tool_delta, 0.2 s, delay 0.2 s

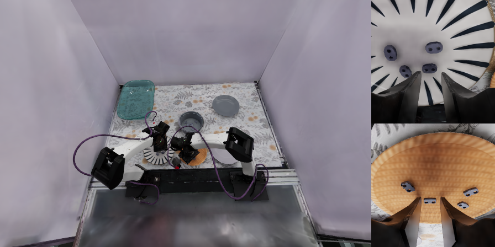R 25 921 329, 0 100 0, -69 0 72, 27. L -165 904 348, 1 97 23, 99 -3 11, 29. Camera 941, -2 86 51, 100 2 0

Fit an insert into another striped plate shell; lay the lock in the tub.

R501500500500500500499 L494497509504495499499
